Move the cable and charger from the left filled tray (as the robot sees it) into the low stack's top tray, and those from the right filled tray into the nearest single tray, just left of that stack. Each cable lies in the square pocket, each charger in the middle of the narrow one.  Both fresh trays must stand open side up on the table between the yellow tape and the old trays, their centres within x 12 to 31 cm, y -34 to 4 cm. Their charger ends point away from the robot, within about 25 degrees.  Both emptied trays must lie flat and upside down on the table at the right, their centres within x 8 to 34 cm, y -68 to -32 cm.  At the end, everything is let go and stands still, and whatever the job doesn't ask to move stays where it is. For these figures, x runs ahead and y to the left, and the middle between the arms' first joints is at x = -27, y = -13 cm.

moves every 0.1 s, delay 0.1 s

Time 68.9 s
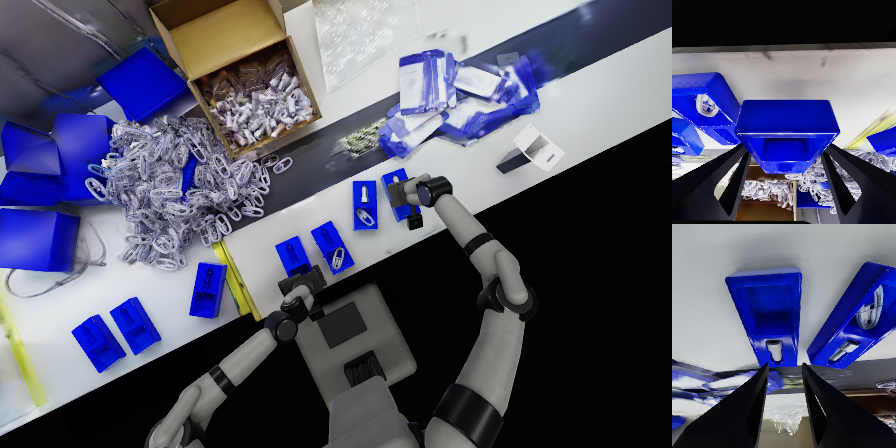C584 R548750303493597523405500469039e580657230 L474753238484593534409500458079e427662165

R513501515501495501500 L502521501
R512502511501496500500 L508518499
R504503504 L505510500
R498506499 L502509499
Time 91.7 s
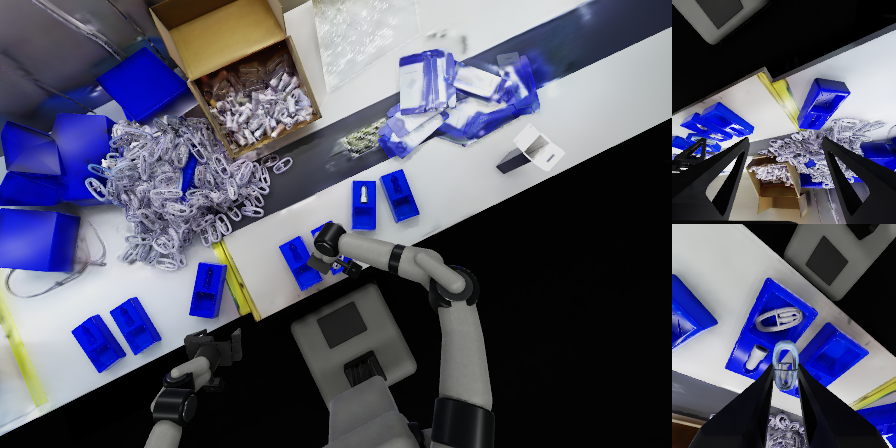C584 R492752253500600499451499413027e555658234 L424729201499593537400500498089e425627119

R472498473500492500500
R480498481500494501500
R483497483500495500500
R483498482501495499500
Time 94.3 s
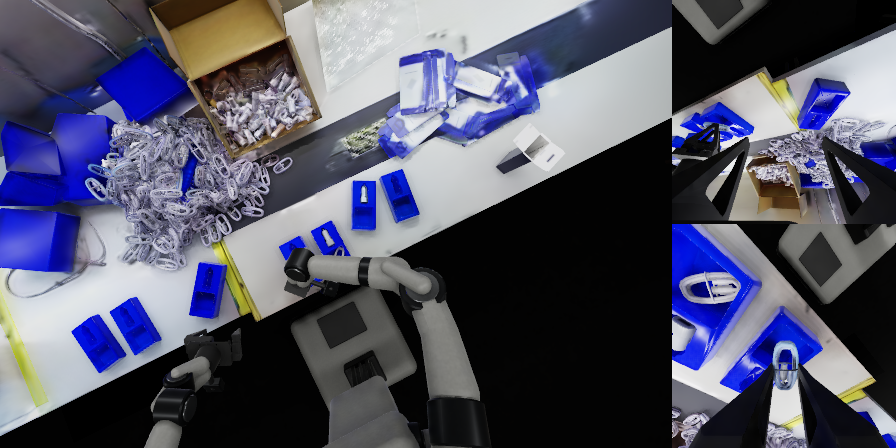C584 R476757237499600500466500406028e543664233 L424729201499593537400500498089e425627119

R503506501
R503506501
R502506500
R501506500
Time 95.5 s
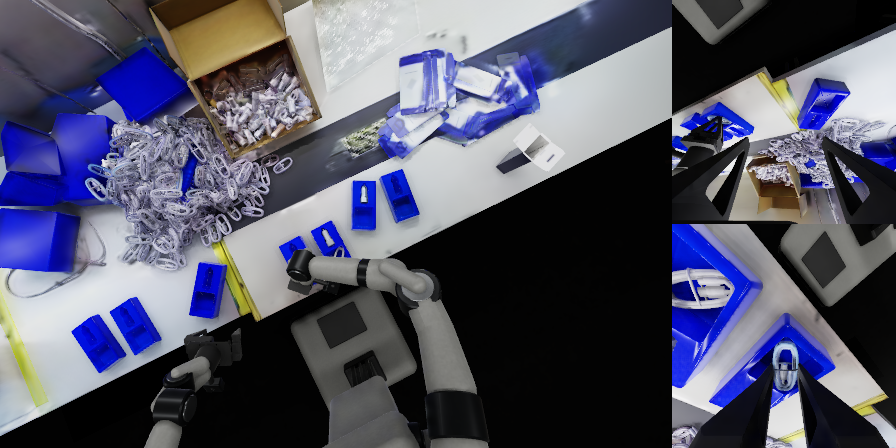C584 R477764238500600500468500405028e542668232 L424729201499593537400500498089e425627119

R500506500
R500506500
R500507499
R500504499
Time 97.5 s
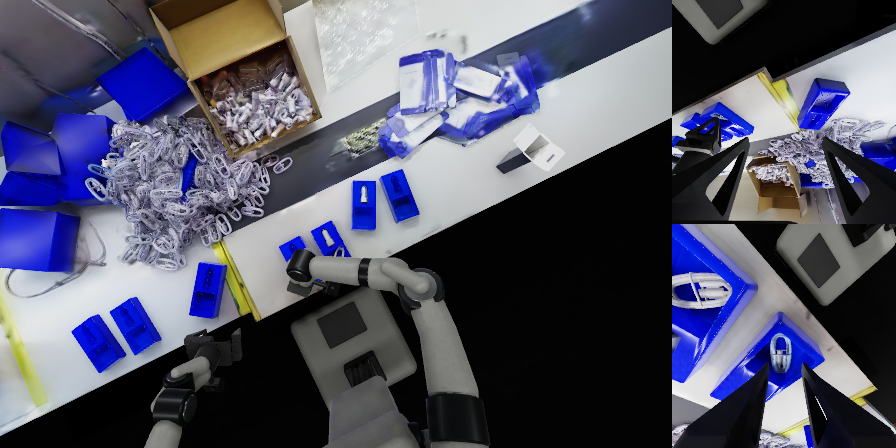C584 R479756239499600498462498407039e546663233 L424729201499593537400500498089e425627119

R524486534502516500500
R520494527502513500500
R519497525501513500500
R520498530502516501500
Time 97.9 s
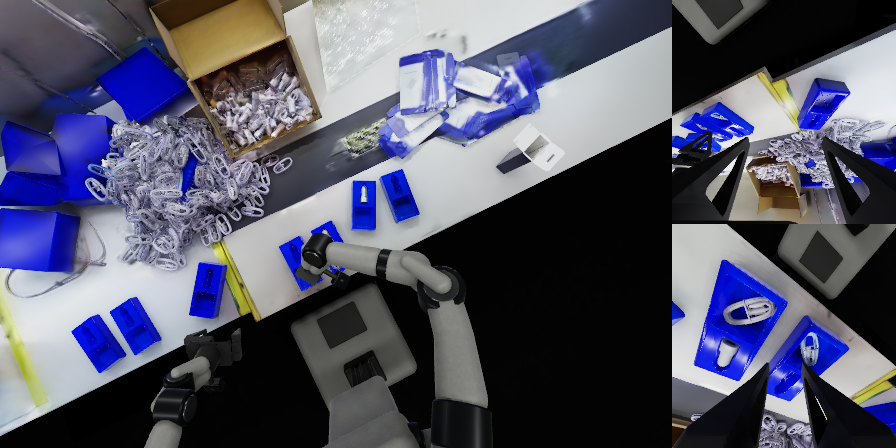C584 R486754248498600499446498416039e553659234 L424729201499593537400500498089e425627119

R519498529502514501500
R522499529502514500500
R521499529501516501500
R518499526501514500500
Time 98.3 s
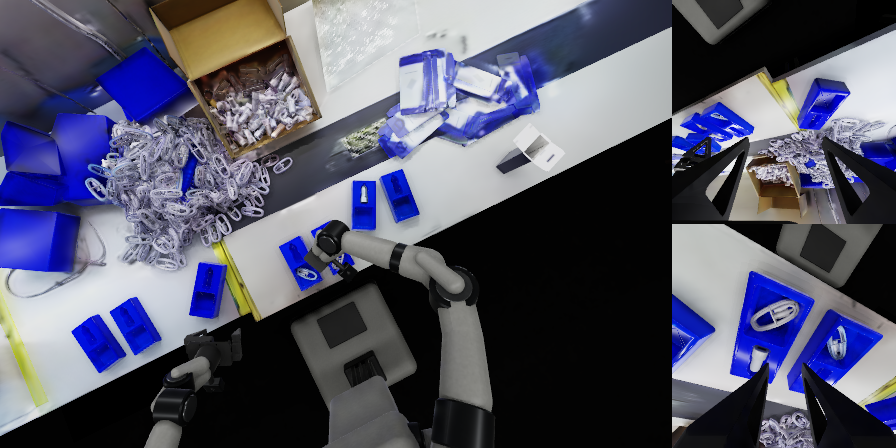C584 R492753258497600500432498427039e557657234 L424729201499593537400500498089e425627119

R522500527502514500500
R521499528502515501500
R519499525501513500500
R523500527501514499500
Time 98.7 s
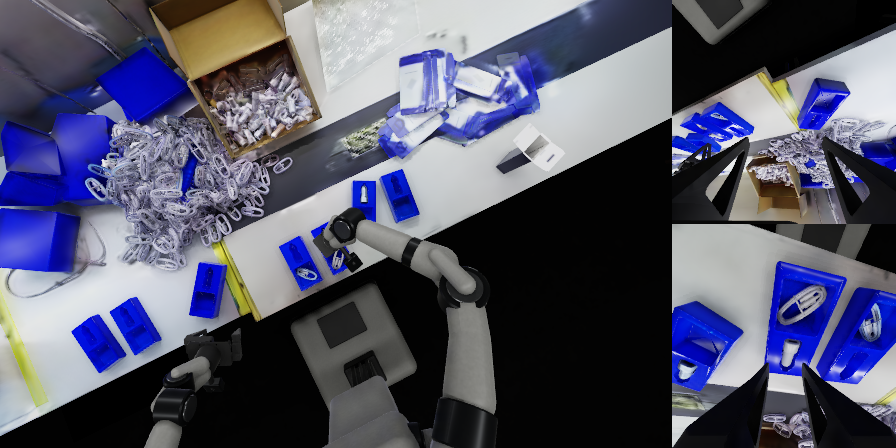C584 R500753268497600503420500440039e561656234 L424729201499593537400500498089e425627119

R522500527501516500500
R519500524501514500500
R523501525501514500500
R522501526501516501500
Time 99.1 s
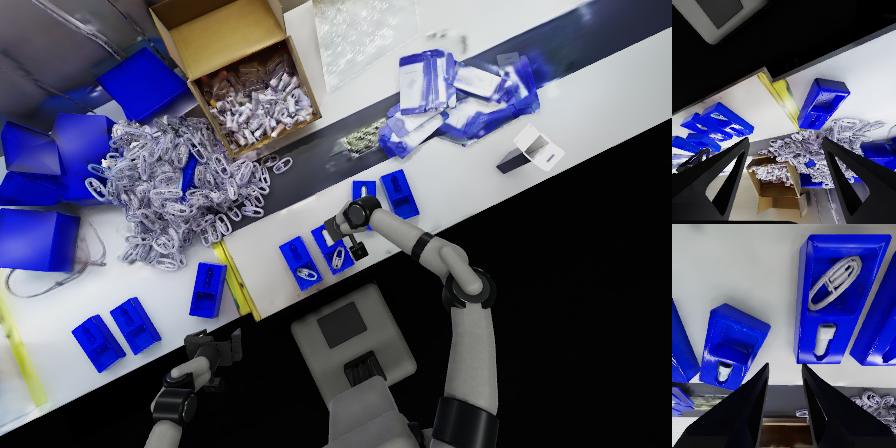C584 R506752277497600504410499456039e563656234 L424729201499593537400500498089e425627119

R521501523501513500500
R523500524501514499500
R521499525501515500500
R518499523501513500500
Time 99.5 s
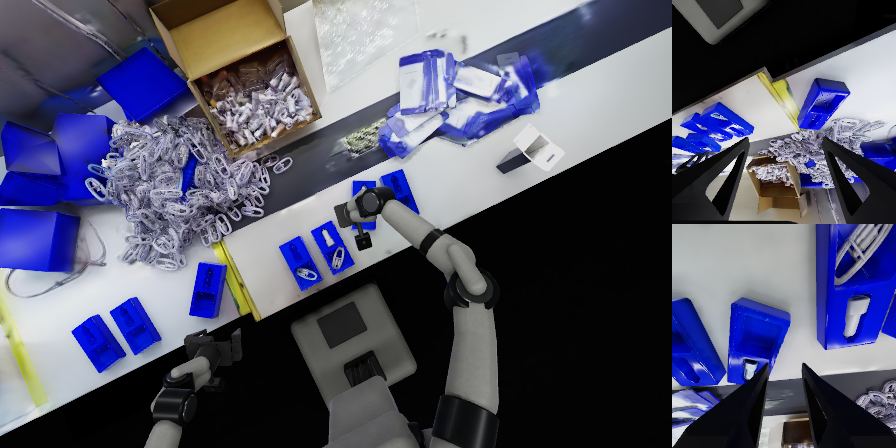C584 R515751289497600507403499477039e564656234 L424729201499593537400500498089e425627119

R518499519501512499500
R516499517500512500500
R515499518500511500500
R513499515501509499500
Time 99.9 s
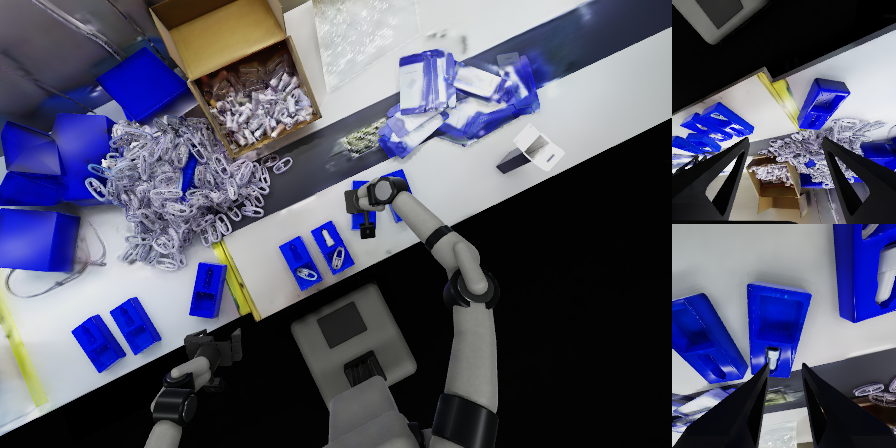C584 R522750296499600509400499491039e564657234 L424729201499593537400500498089e425627119

R505501505500504500500
R500506502
R500510501499501500500
R501511500
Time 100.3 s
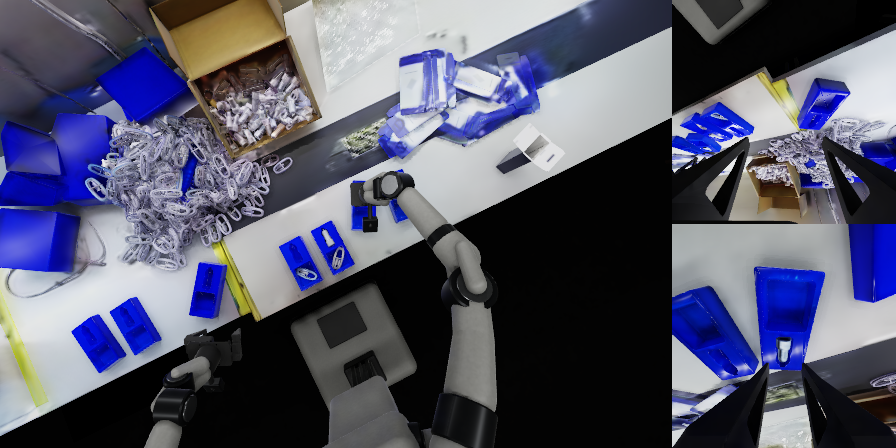C584 R523751299500600509400500496039e563658235 L424729201499593537400500498089e425627119

R500510498499501500500
R499508500
R500507500
R500508501
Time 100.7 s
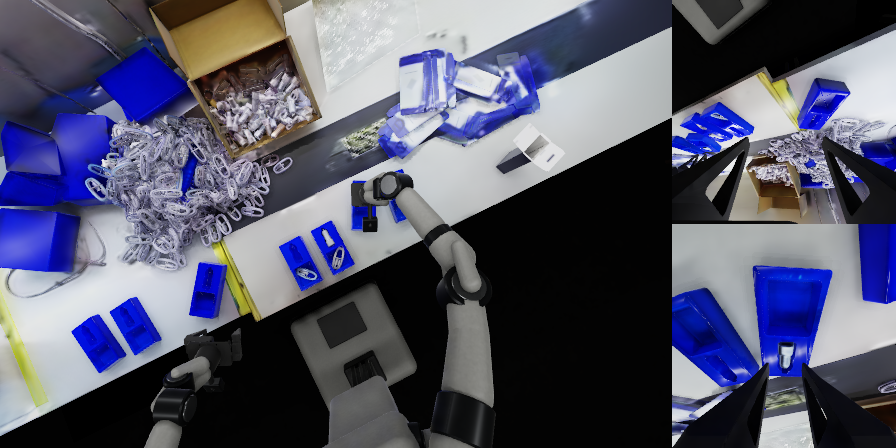C584 R524754299500600508400500497039e561660235 L424729201499593537400500498089e425627119

R500507500
R499505499
R498502498
R498501498
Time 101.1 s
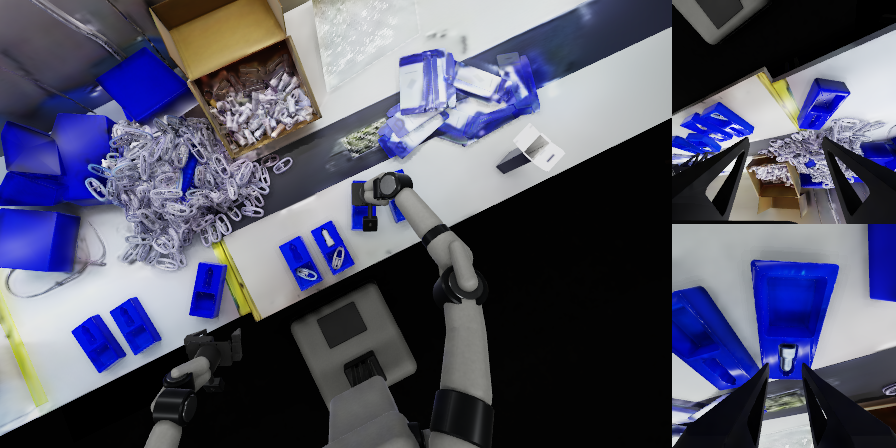C584 R524756299500600509400500497039e560661235 L424729201499593537400500498089e425627119

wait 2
R499503499500502500500
R498505499500503500500
R498505500500504500500
R498506499
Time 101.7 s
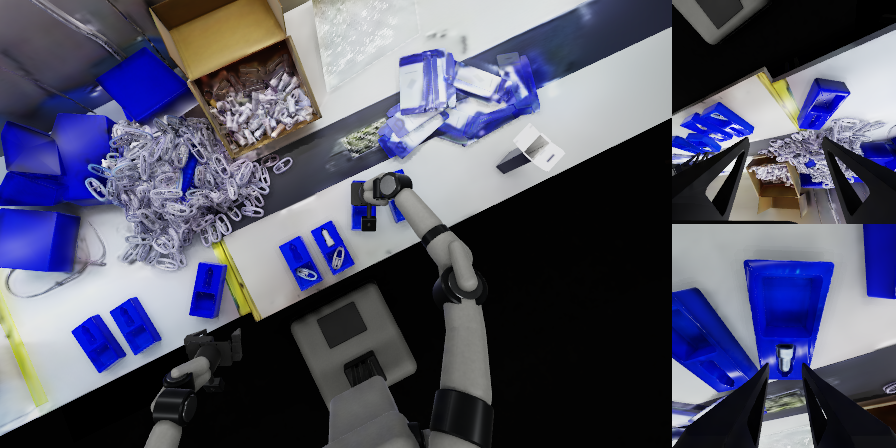C584 R523757299499600509400499500039e560661235 L424729201499593537400500498089e425627119

R497507499
R499507499500501500500
R501507500
R501506501
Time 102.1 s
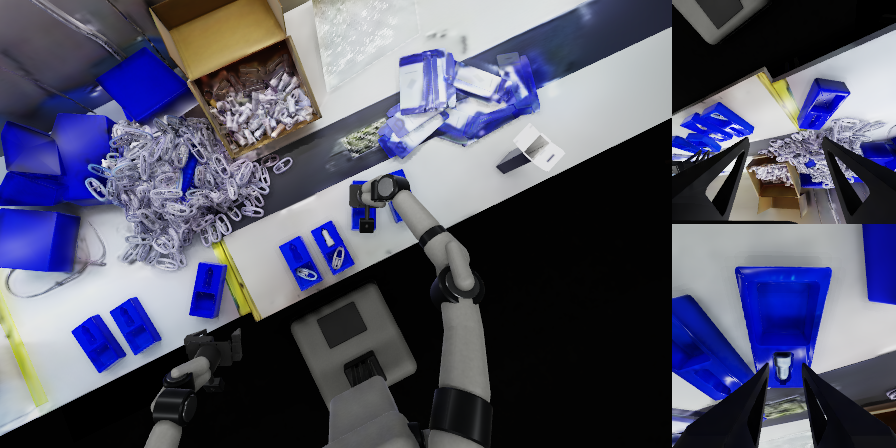C584 R523759298500600508400500501039e559663235 L424729201499593537400500498089e425627119

R500506501
R499506501
R499507501
R500506500
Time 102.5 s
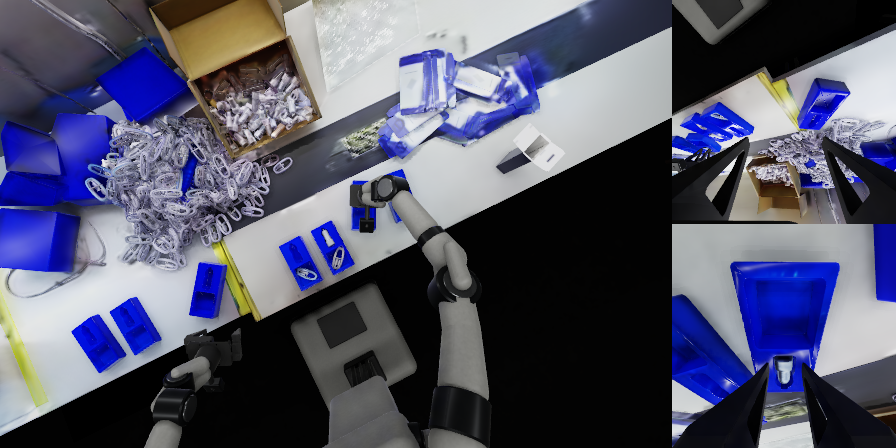C584 R523761299500600508400500501039e558664235 L424729201499593537400500498089e425627119

R499504498
R499502499
R499502499
R499503498
R500503498
R499502499
R499502499
R500500500
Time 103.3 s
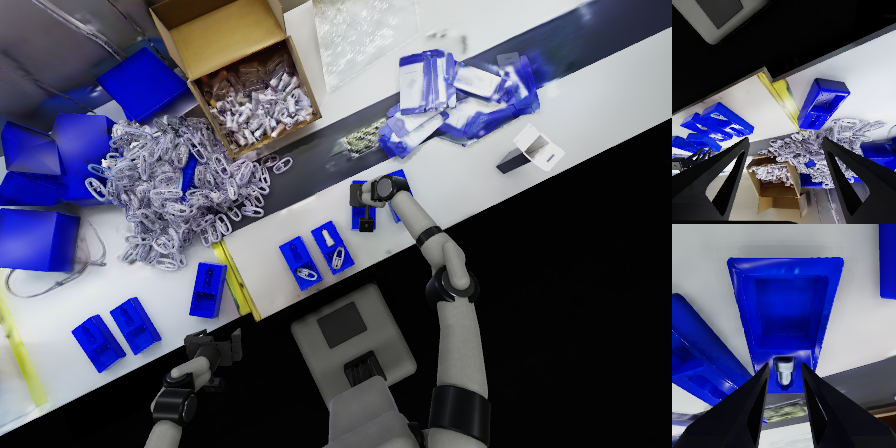C584 R523762299500600509400500502039e558665235 L424729201499593537400500498089e425627119

hold
hold
hold
R500501499500500500495
R500501500500500500495
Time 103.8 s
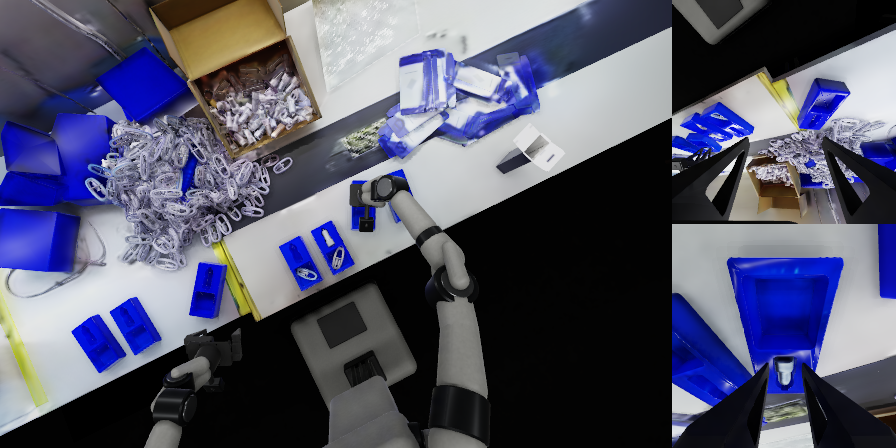C584 R523762299500600508400500502038e558665235 L424729201499593537400500498089e425627119

R500500500500500500492
R500501499500500500492
R500500500500500500492
R501500501500500500492
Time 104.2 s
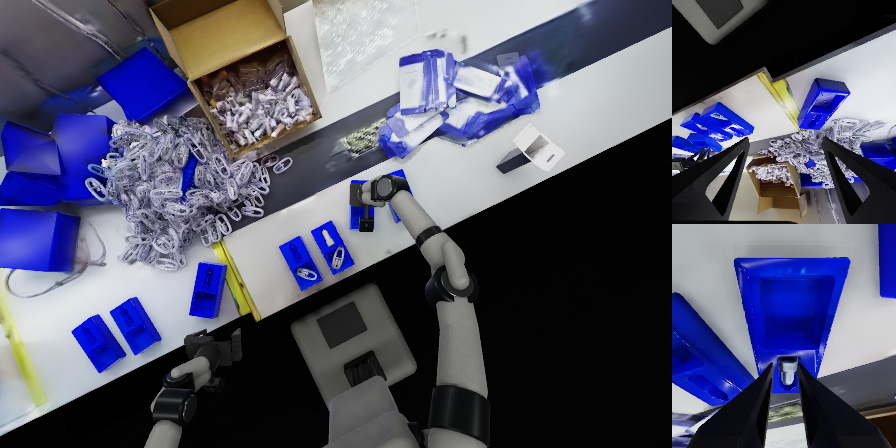C584 R523762299499600509400499502025e557665235 L424729201499593537400500498089e425627119

R501500500500500500492
R501501499500500499492
R501500500500500500492
R501500500500500500495
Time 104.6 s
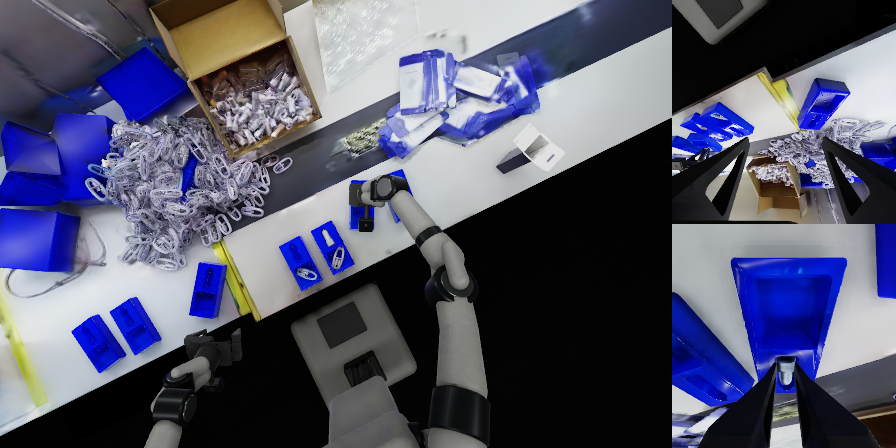C584 R522762299499600509400499502021e557665235 L424729201499593537400500498089e425627119

R501500500500500500495
R501500500500500500506
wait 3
R500490500
R500480500
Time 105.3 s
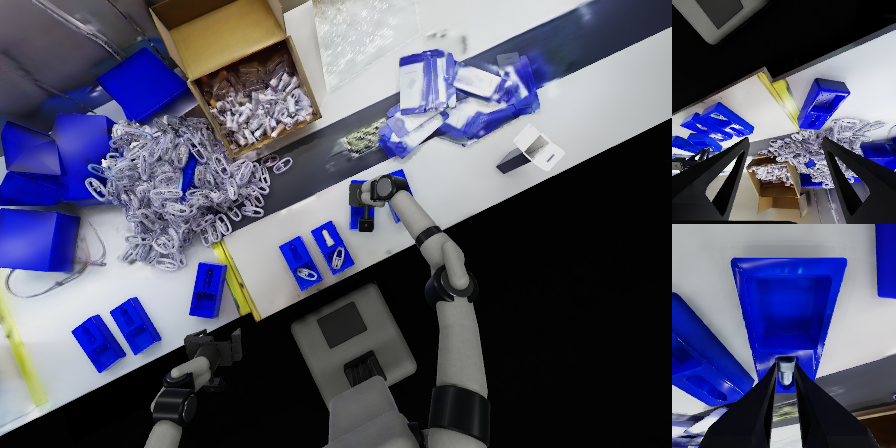C584 R522762298499600507400499501021e559664235 L424729201499593537400500498089e425627119

R498470502
R497463506503500500500
R487466498503497500500
R479474488502494500500
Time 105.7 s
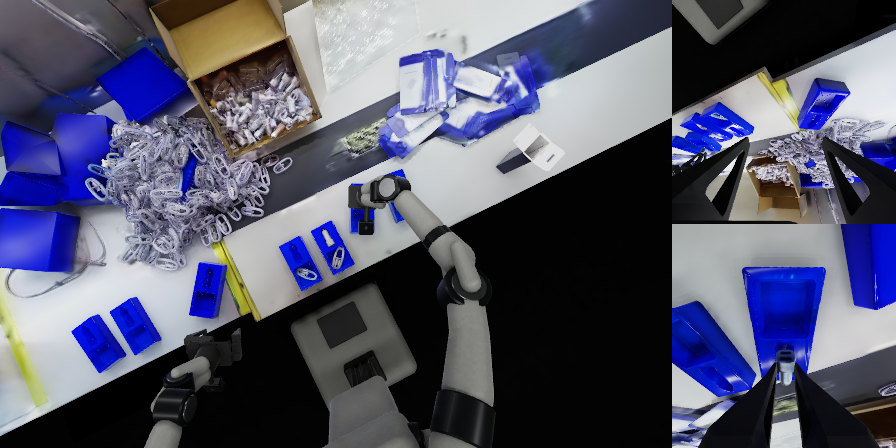C584 R520753295499600507400499499021e563659234 L424729201499593537400500498089e425627119

R474479482502493500500
R483484491502496500500
R484487493502496500500
R481492487502495499500
